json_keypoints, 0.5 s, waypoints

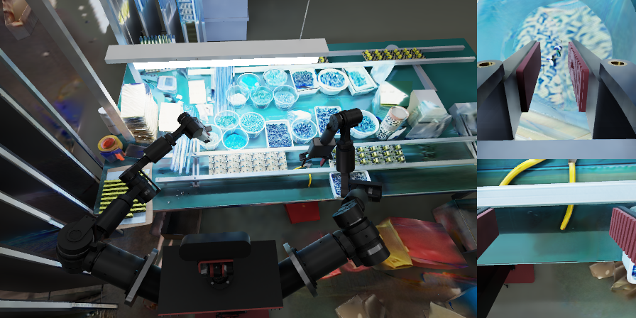R 454 -432 138, 3 1 -100, -1 -100 -1, 86. L 687 77 73, 35 -20 -91, -91 -30 -28, 24. Camera -151 -43 1285, 50 -3 -87, -5 -100 0
{"right": {"points": [450.3, -433.1, 258.1, 454.6, -378.8, 138.9, 453.1, -484.4, 137.6]}, "left": {"points": [644.9, 101.9, 182.7, 667.0, 70.9, 66.8, 706.7, 83.8, 79.1]}}

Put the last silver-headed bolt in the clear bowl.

{"right": {"points": [450.1, -433.2, 258.0, 454.4, -379.1, 138.7, 452.9, -484.7, 137.4]}, "left": {"points": [574.9, 151.8, 269.7, 588.5, 123.9, 151.7, 628.4, 141.3, 160.5]}}
